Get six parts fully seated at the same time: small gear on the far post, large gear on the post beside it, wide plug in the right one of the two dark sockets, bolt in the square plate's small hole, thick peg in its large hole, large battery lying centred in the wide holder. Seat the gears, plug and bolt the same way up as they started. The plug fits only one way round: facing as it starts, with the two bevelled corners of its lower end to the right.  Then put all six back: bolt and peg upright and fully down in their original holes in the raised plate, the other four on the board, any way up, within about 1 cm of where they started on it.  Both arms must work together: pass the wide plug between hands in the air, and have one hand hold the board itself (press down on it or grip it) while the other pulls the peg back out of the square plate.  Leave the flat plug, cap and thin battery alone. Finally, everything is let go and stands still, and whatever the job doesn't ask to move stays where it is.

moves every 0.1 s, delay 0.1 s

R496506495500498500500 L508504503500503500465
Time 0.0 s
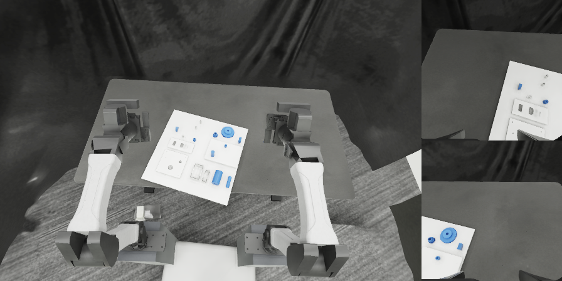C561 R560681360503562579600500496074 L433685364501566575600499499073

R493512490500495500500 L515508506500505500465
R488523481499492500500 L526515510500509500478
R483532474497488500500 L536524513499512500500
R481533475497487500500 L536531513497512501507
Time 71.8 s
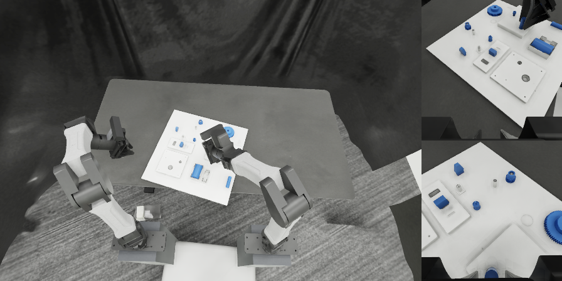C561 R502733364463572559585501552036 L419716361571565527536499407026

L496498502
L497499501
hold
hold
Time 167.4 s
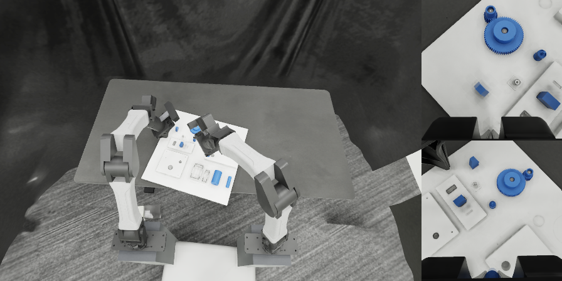C561 R496723362472587540583502556013 L448738390545587522544500410003

R514507501499504499490 L498515497
R513510500499504499490 L499515497
R512510500499503499490 L498515497
R509509502 L498515497
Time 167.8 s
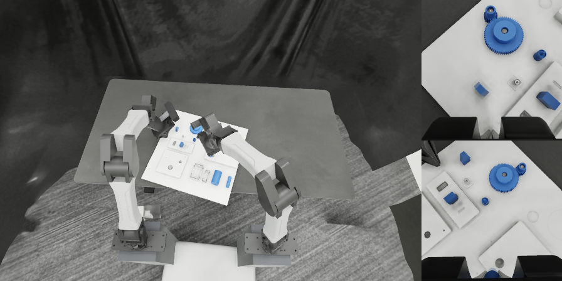C561 R499724362474588539584501554013 L448738390545587522544500410003

R507509504 L498515497
R507510504 L498515497
R507509503 L498515497
R505507503 L498515497
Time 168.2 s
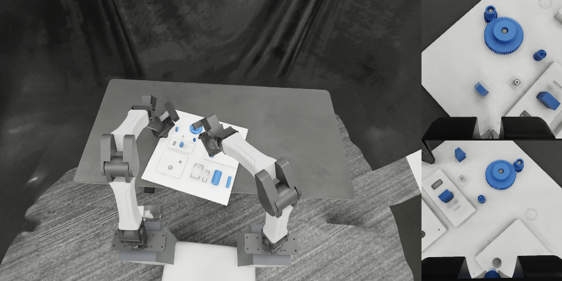C561 R501726362474588539585501553013 L448738390545587522544500410003

R504505503 L498515497
R504505502 L498515497
R504505501 L498515497
R504505501 L498515497
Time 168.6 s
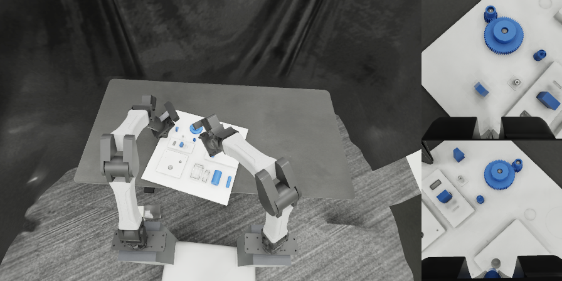C561 R501726363474588540585501552013 L448738390545587522544500410003

R504505501 L499515497
R503503501 L499515497
R501502501 L498515497
L498515497
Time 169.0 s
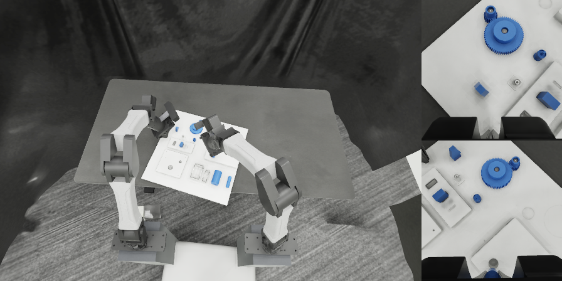C561 R502727363475588540586501552013 L448738390545587522544500410003

L498515497
L498515497
L498515497
L498515497
L498515497
L498515497
L498515497
R500503499 L498515497
R500506500 L498515497
R501509500 L498515497
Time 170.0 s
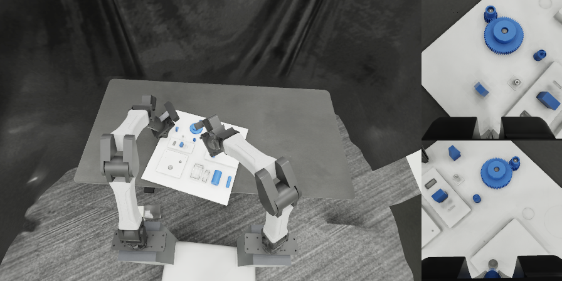C561 R502728363475588540586501552013 L448738390545587522544500410003

R500510501501500500490 L499515497
R499507503 L498515497
R500508503 L498515497
R500507502 L498515497
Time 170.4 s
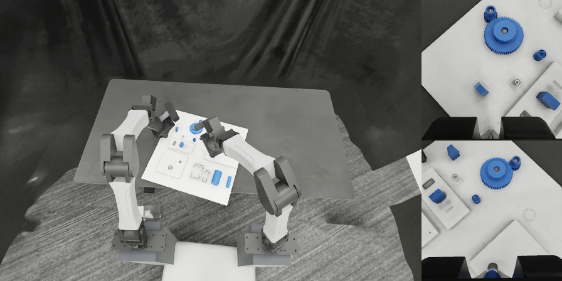C561 R502730364474587541585501552013 L448738390545587522544500410003

R500507502 L498515497
R499506501 L498515497
R499505501 L498515497
R499502501499500500490 L498515497
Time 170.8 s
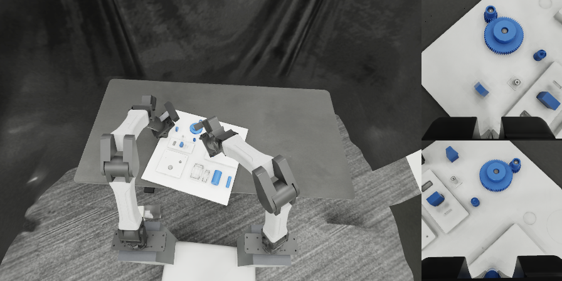C561 R501731365474587542585500552013 L448738390545587522544500410003

R499502501500500501490 L498515497
R500502500504500503490 L498515497
R500502500507501504490 L499515497
R501502500509501505490 L498515497
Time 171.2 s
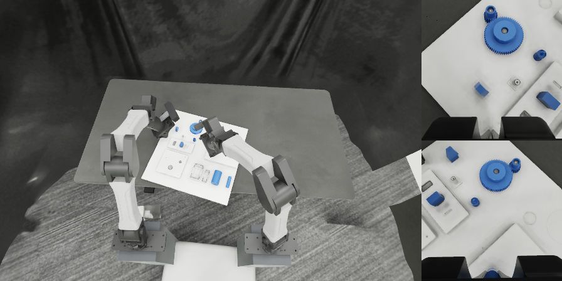C561 R501731365473586544585500552013 L448738390545587522544500410003

R501502499509501506490 L498515497
R500502499509500506490 L498515497
R501501498509500506490 L499515497
R501501498509500506490 L498515497
